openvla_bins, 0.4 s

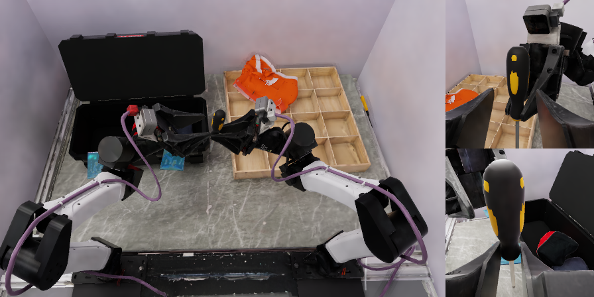R -13 -40 794, -95 -29 -12, 19 -83 52, 22. L -51 -54 750, 89 -42 -17, 31 84 -45, 50. Camera 949, 2 -52 -85

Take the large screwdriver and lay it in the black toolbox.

128 128 128 128 128 128 0 128 128 128 128 128 128 143
